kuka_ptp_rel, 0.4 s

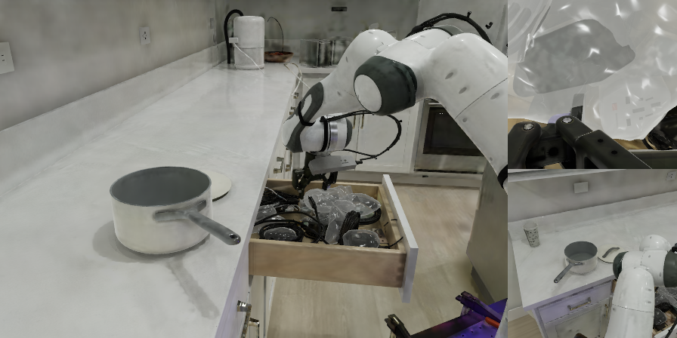R joints 18 50 -26 -90 27 145 -12, 740 -59 -119, 17 -6 -98, 15 99 -3, 72. Camera -272 630 449, 84 -40 -37, -43 -90 0

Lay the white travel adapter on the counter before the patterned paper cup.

PTP_REL {A1 -1.53, A2 3.77, A3 1.41, A4 3.12, A5 0.46, A6 0.89, A7 0.08}
GRIP(71.7)
